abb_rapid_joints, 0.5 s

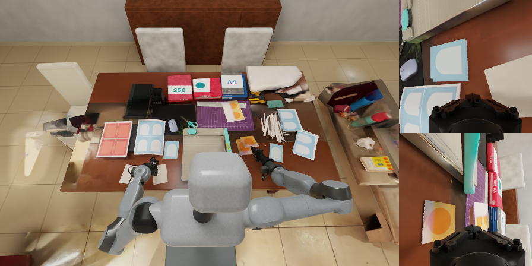R joints 23 7 -110 100 -7 1 28, 496 -347 120, 82 36 -44, 44 7 89, 2. L joints 79 -52 -29 -112 54 3 49, 422 300 44, 59 -16 -79, -79 9 -61, 0. Camera -114 13 1398, 49 0 -87, 0 -100 0
T_ROB_R: MoveAbsJ [22.7,7.4,-109.7,99.8,-6.6,0.9,27.5], vmax, fine, tool0;
T_ROB_R: g_MoveTo 1.7;
T_ROB_L: MoveAbsJ [79.4,-52.3,-29.4,-111.6,54.1,3.2,49.5], vmax, fine, tool0;
T_ROB_L: g_MoveTo 0.0;

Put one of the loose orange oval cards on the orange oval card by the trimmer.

T_ROB_R: MoveAbsJ [20.4,12.0,-109.8,98.7,-3.6,-1.2,29.7], vmax, fine, tool0;
T_ROB_R: g_MoveTo 0.0;
T_ROB_L: MoveAbsJ [78.3,-51.4,-29.7,-110.1,52.7,1.8,50.7], vmax, fine, tool0;
